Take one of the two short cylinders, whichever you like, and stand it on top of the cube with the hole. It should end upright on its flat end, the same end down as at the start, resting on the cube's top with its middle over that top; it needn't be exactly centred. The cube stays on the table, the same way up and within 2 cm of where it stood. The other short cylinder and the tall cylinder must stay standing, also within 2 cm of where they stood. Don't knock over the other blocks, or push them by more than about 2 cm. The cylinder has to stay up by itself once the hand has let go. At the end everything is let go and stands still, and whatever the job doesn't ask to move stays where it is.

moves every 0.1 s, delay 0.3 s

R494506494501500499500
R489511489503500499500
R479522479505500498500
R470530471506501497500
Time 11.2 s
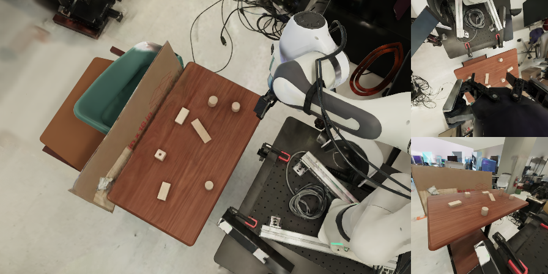C574 R547779350487596474432472432088e626682276

R462540461507501496500
R457547455508501496500
R455552453508501496500
R455555453508502496500
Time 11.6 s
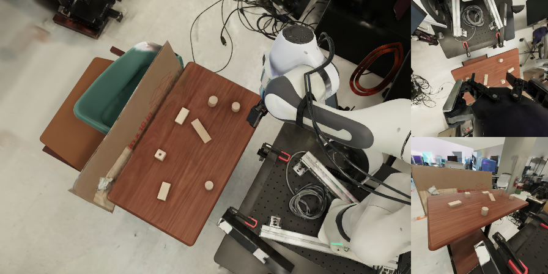C574 R541785344489597477432476431088e625682276

R455556454508502497500
R455558456508502497500
R456560458508501497500
R457562460508501496500
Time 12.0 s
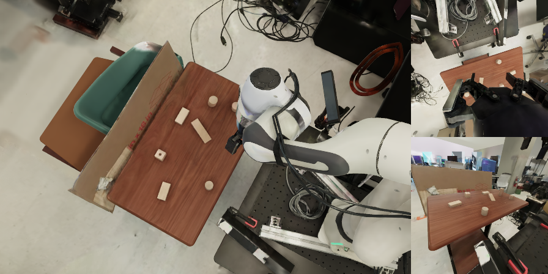C574 R528800330493599485431484429088e618682277

R460565464508501496500
R462567468508501496500
R468562476507501497500
R473557484506501497500
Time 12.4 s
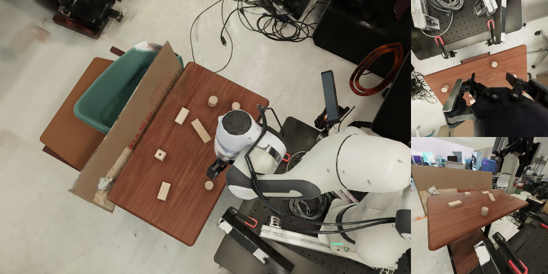C574 R516817315496600492430491429088e605684280

R479544492504501498500
R484533498
R488519502
R490509503
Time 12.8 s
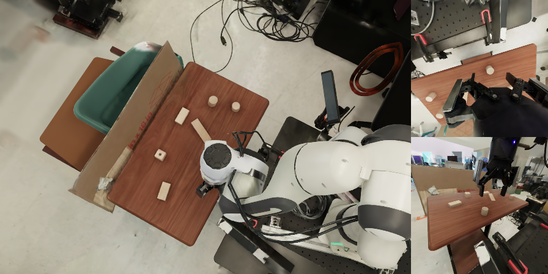C574 R509835307499600498430498429088e589688285

R492502504
R493499503
R494498503
R495499503
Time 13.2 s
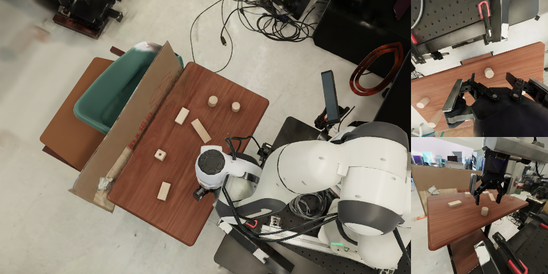C574 R507842306501600499430500429088e582692287

R496499502
R497500501
hold
hold
